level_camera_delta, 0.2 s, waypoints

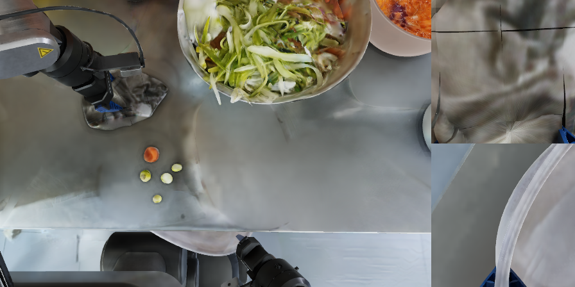R 45 794 -84, -39 84 37, -51 -54 67, 3. L -259 678 263, 19 98 2, 27 -3 -96, 67. Camera 706, -2 98 20, 100 2 0

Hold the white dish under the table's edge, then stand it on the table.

R458494499500487500497 L501500500499500500497
